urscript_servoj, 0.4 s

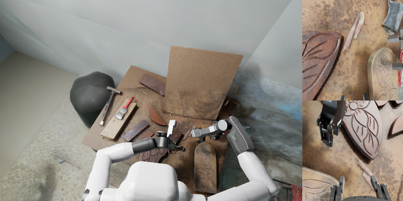R joints 47 64 -58 -86 9 -6 74, 403 -262 131, -1 45 -89, 95 27 12, 56. L joints -43 9 73 -89 -129 25 60, 320 -170 85, 3 -52 -85, -14 -85 51, 39. Camera 18 25 1260, 49 1 -87, 7 -100 2
servoj([0.8165, 1.1253, -1.0208, -1.4988, 0.1645, -0.0965, 1.2932]) # right
rq_move(52) # right
servoj([-0.7563, 0.1592, 1.2795, -1.5524, -2.2515, 0.4438, 1.0489]) # left
rq_move(113) # left

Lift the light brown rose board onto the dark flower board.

servoj([0.8125, 1.1675, -1.0461, -1.5426, 0.1072, -0.2321, 1.2824]) # right
rq_move(56) # right
servoj([-0.7056, 0.0682, 1.3068, -1.5170, -2.2271, 0.3784, 1.0232]) # left
rq_move(108) # left
